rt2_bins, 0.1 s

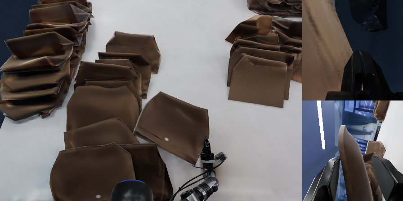R 331 -310 138, 93 7 36, 37 -10 -92, 43. L -5 271 1, 24 -41 -88, -95 10 -31, 0. Camera 48 -31 1028, 49 -1 -87, 2 -100 2

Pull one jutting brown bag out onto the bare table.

0 128 128 128 128 128 128 213 129 129 129 128 128 128 255
